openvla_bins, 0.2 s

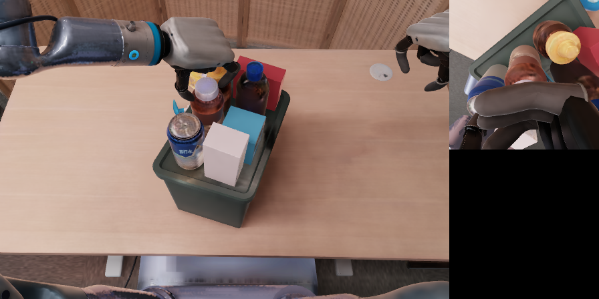R 333 -125 584, -8 64 76, -47 -70 54, 41, tips -28 92 115, -46 129 133, -46 75 91, -54 66 71, -70 67 55. L -32 -105 588, 6 58 81, 88 -42 24, 49, tips -4 88 124, 12 132 140, 18 75 88, 38 80 89, 57 85 83. Camera 860, 0 -48 -87

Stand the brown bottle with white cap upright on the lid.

128 128 128 128 128 128 112 128 128 128 128 128 128 128 128 128 128 128 128 128 128 128 127 121 116 130 129 129 233 129 122 133 127 136 128 128 128 128 128 128 128 128 128 128
